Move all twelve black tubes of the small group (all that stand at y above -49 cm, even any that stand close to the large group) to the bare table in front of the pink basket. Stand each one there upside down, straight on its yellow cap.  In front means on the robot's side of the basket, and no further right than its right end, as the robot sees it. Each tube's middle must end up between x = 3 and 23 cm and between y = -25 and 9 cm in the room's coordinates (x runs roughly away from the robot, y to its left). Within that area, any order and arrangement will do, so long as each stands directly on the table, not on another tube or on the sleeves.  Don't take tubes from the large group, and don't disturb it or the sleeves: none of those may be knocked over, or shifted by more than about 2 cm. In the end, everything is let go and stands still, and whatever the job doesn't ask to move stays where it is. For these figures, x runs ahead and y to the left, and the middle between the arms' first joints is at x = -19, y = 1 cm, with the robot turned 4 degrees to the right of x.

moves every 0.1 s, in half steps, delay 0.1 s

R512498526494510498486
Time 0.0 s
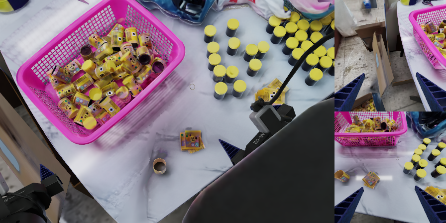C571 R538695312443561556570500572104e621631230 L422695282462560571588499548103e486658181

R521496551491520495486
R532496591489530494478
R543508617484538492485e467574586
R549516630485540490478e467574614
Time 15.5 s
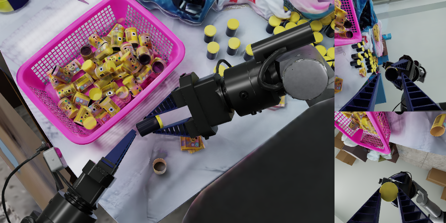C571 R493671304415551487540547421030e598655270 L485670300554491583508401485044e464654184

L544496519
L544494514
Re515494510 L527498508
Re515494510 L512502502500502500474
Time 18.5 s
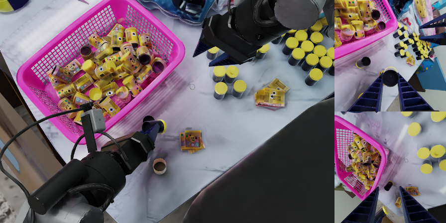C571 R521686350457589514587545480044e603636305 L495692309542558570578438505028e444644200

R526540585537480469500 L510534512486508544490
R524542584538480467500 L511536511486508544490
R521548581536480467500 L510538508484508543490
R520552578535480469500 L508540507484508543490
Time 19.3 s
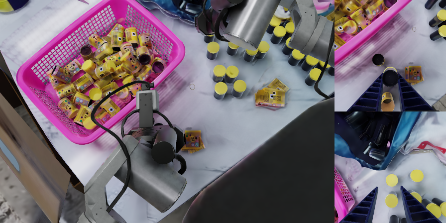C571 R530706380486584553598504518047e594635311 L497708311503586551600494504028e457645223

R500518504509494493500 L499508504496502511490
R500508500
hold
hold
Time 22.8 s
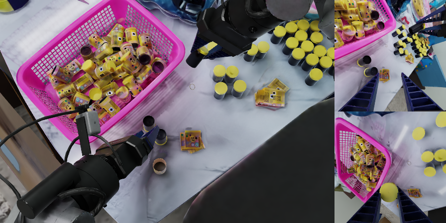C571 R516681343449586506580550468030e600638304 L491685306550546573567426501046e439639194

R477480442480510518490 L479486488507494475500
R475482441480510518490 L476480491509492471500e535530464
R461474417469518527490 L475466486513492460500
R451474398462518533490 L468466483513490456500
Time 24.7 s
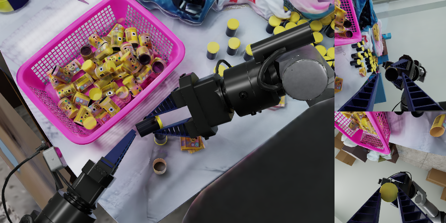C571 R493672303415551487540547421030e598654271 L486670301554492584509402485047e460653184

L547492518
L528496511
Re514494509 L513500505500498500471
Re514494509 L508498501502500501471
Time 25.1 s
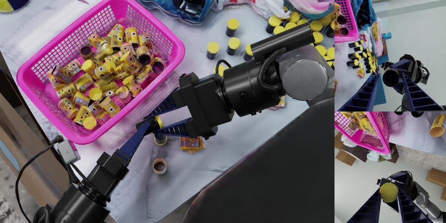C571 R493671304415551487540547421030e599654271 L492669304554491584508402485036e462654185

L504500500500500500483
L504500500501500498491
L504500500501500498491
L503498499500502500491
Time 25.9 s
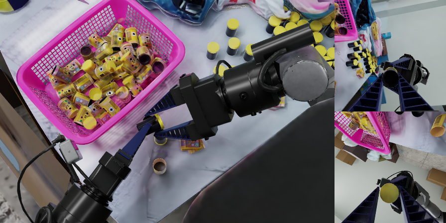C571 R493672303415551487540547421042e600653272 L493669304555491583508402484028e462654185

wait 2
R519500512 L491502496
R539500521 L482502491
R559508542510498491500 L472510496496500511490
R566512553517492483500 L468518499492500521490
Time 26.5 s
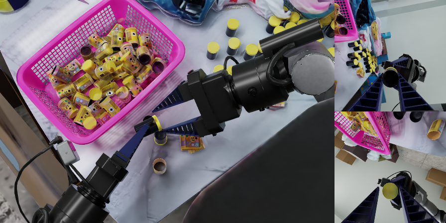C571 R500672307416553487542548423042e604651275 L490671302555494583511402486028e459652185

R565514572526488476500 L474524507490504532490
R565518582535484470500 L481534512486506542490
R562522590538484467500 L484534515485506546490
R557526592538484467500 L488534515485508546490
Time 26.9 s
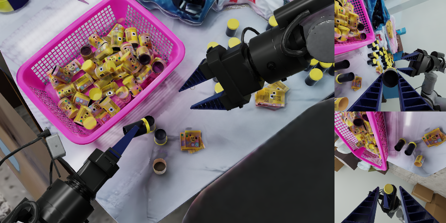C571 R514676323430571493560553441042e608644288 L485678304556519581538408495028e448646186

R553528591535482469500 L490534515485508546490e443456532
R551530590535484469500 L491536514485508546490e449454538
R549532591535484469505 L493536512487508544490
R548534589535482469505 L493538512487508544490
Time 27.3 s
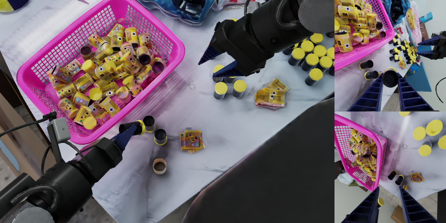C571 R525683342449586507579550464044e609637300 L482687307549546574566425503028e437637194

R547536591536484467500 L496538511486508544490
R542536591536484467500 L496538509485508546490
R541538590534482468500 L500538511486508544490
R541542588534482468500 L501538509486508542490
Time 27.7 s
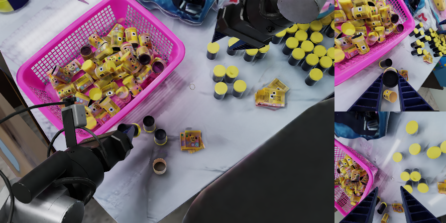C571 R534690362469591525593536487046e606632307 L480696309533568565588452506028e435634204

R540548586536484467500 L500540506484508543490
R539552583535484469500 L500542504484506543490
R532556572533484470500 L499540504486506542490
R529560564530484471500 L497538501485506539490
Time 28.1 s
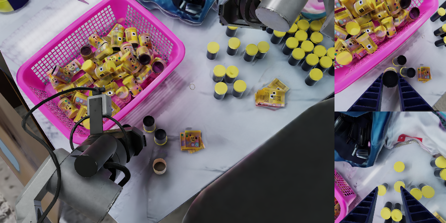C571 R543700380486587547599514505046e603632309 L479705310511582556598483506028e440636215

R514552535521488478500 L497528501489504530490
R509542516517492483500 L497518501491504522490
R499520504509496493500 L498512499496502511490
R499508497 L499502502
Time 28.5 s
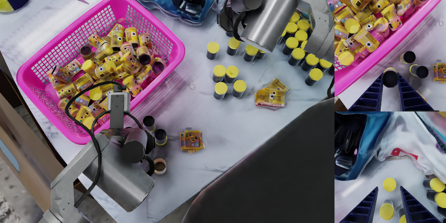C571 R545709385493582557599500512046e599635308 L479709310498586550600500503028e445637223

hold
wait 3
R500520506 L500518500
R500538511 L500536500
R500544511 L501542496
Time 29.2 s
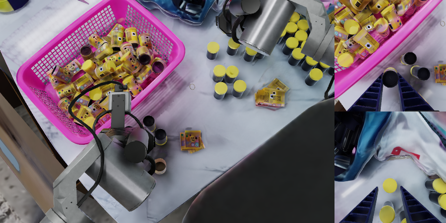C571 R545712386492582557599501512046e598636308 L479712310498586551600500504028e446637223

R500538511 L500538496
R500526506 L501526498
R499514504 L499516497
R497504501499498497472 L500506500500500500514
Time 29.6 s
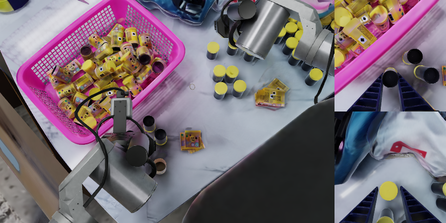C571 R545718388493582557599501511046e595638308 L479717310498586551600500504028e448639222

R497500501499498497472 L501504498497500501514
R498500499500498500483 L503502499500500500510
R498500499500498500489
R501500498500500500489
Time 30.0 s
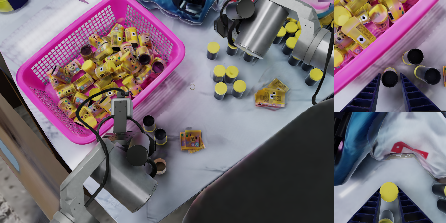C571 R545718388493582557599500512030e594637308 L479718310498586550600500504040e448639223

R501500498500500500489
hold
R500478500 L500476500
R500454500 L500452500
R497432503492504510490 L500446504504498489500
R496422500483508517490 L503454503508498479500
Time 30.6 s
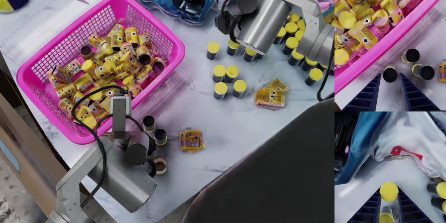C571 R545711387492584554599503511030e597635310 L480711310501586551600496504040e445637220

R489414485476512523490 L496456499512496468500
R474414462469516531490 L500452496516494459500
R461424434468518533490 L494452493516492457500e471498425
R454434412466518532490e516506485 L497452490517492455500e478498428
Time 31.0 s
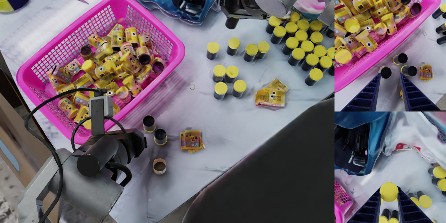C571 R540694378479591536597524496030e602630312 L480701309522577559595468506040e438635210

R447448398466516532490e513520477 L493454489517492455500
R444450400466518534490 L492454488516492457500
R445458396466516534490 L492456486516492457506
R445462396466516532490 L491458484516492457506
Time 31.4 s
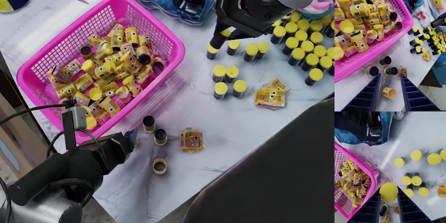C571 R529685356460590516587543476030e604633307 L481691306543558569578438503043e435634197

R442466393465516531490 L489462485514490458505
R441466392466516534490 L490460486514490456500
R440470394466518532490 L493460485514490456500
R437472395465518531490 L494462483514490456500
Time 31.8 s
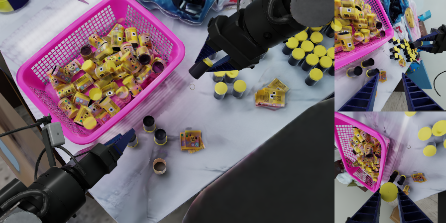C571 R516678333441580499571552453030e605641297 L481681303554533577554416498047e439638187

R433472395464516533490 L498460482515492454500
R432476397464518533490 L500460483515492454500
R431480405467516530490 L507466492514492458500
R431484412470514529490 L516472497512492462500
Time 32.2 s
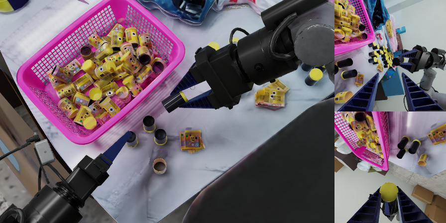C571 R502673312423562489551551431030e602650282 L482672300557506582524404489047e451647182

R445490441476512523490 L516486502509494469500
R460496464481510516490 L511498504507496477500
R482498487491506507490 L503502503504496489500
R495502496
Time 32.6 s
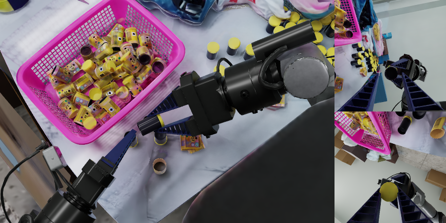C571 R493671303415550487540548422030e599654271 L486670300555491583508402484047e458652183

L496502500
hold
hold
hold
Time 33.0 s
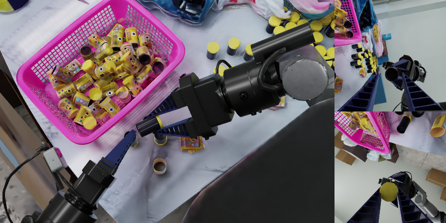C571 R493672304415551487540547422030e598654271 L485670300554491584508402484047e460653184

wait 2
L522498510
L545496521
L545494517
Re513494511 L528496511
Re513494511 L511500504498502499471
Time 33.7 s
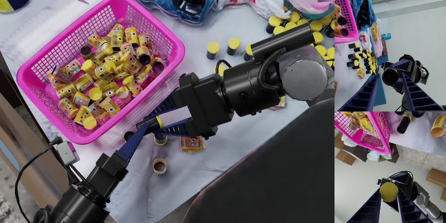C571 R493672304415551488540548421030e599654271 L492670304554491584508402484047e462654185

L506498500500502500471
L502500501500500500483
L502500501500500500491
L502500501500500500491
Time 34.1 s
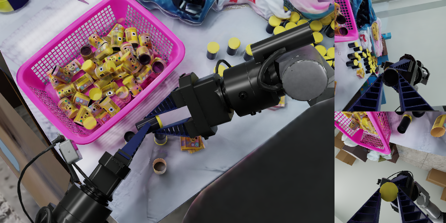C571 R493672304415551487540548422030e600654272 L492670304554491583508402485028e462654185

L503500499500500500491
R501500498498500499514
R501500498498500499514
R500500500500500500510
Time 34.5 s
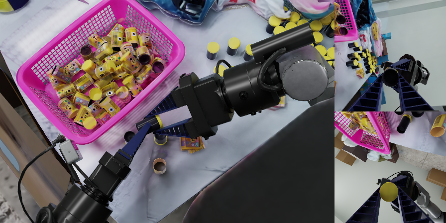C571 R493672303415551487540547421041e600653272 L493670304554491583508402484028e462654185

hold
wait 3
R520500510 L491500496
R539500521 L482500491
R554508538507498492500 L474510490496500511490
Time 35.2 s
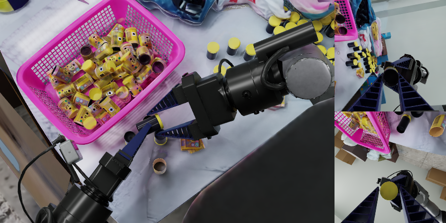C571 R496671305415550487540547422042e602652274 L491669303555491583508402484028e460653184

R556512543515494484500 L474520490490500520490
R555514557527488474500 L482528495485502533490
R552518565534486468500 L492536499483504540490
R547522573536486467500 L497534501482504542490
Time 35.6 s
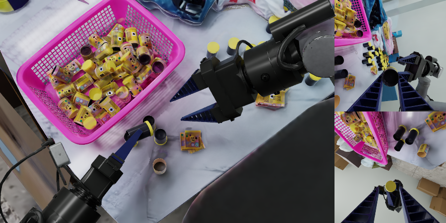C571 R508675316426567491555552434042e607647283 L487677302554513583530405495028e451647183

R545526573534486466500 L501536503482504542490
R539530572534484466500 L504534501484504543490
R536532574534484466500 L506532502483506539490
R520518544520492482500 L508516501490506526490
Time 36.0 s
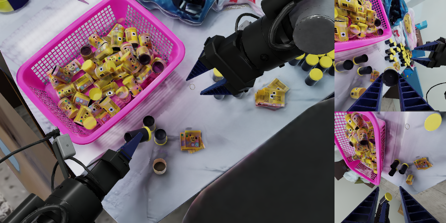C571 R517681331445584503574550455042e607641296 L486685302548540578556418508028e438637186

R518520543520492482500 L506518500490506526490e499502515
R514518531515494484500 L502518501492502521490e517522500
R518520543519492479500 L496520505490498526490
R527534564528488470505 L495536502483500539490
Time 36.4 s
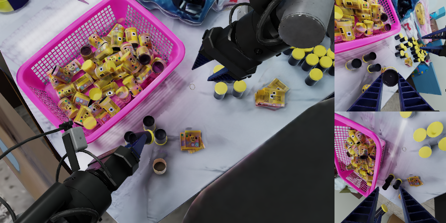C571 R521685339456589512582545465042e605637302 L486691302540555574571431513028e437636192

R530538573534484466505 L502532505483502540490
R528542568532484465500 L500534504481502540490
R525546569532484465500 L500534504480502542490
R524550567534484466500 L501538503480504542490
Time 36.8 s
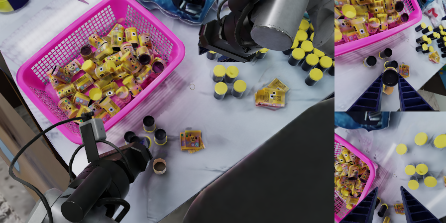C571 R526693354476592531595529485047e601635307 L486699302520574564589459520028e443642200

R521552564534486468500 L501538503482504542490
R515558551529486468500 L497538501483502540490e542518563
R513560544528486470500 L500536500481502538490
R508548524522490476500 L498528499485502528490
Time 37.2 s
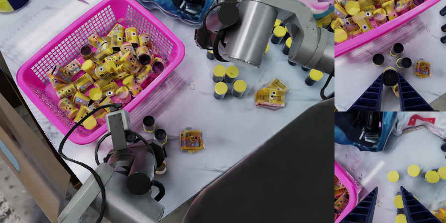C571 R530704367493585551600508500047e595636309 L486707302498585553597489521028e450645212

R505536508515492482500 L497518501490500522490
R499518502507496492500 L494510500495500513490
R500508500
L493500502
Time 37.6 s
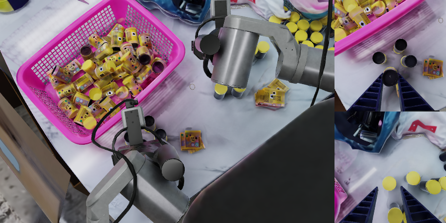C571 R531709367497582557600500504047e592638308 L487709302490587549598499521028e454646218

L495500502
L496500500
hold
hold
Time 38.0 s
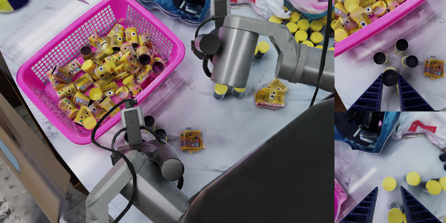C571 R531709368497582557600500504047e591639308 L486709302490587549598500521028e454646218

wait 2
R500518506 L498516499
R500538511 L500530500
R503544508501500498500 L500538496
R503540508 L501534496
R502526505 L501524498
